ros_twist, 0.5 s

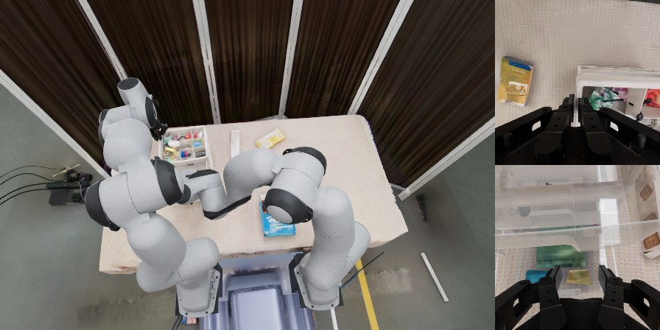R 360 247 98, 45 1 -89, 3 -100 0, 48. L 556 406 241, 2 1 -100, 12 -99 -1, 6. Camera -147 25 1226, 48 -1 -88, -5 -100 -2

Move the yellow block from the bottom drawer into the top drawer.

right_twist: {linear: {x: 0.003, y: 0.000, z: -0.055}, angular: {x: 0.00, y: 0.00, z: 0.01}}
right_gripper: {position: 0.048}
left_twist: {linear: {x: 0.000, y: 0.000, z: 0.000}, angular: {x: 0.00, y: 0.00, z: 0.00}}
left_gripper: {position: 0.000}
